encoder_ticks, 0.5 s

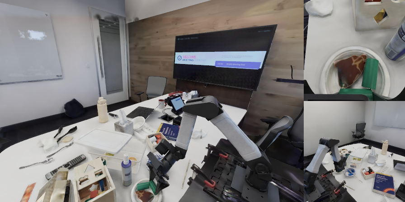R joints 16 138 53 27 -38 -43, 356 185 30, 24 71 -67, 95 -33 -1, 56. Camera 87 534 648, 62 -71 -34, -75 -66 3
2229,3616,2654,2353,1617,1554,56

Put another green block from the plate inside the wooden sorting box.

2230,3545,2640,2316,1618,1554,16
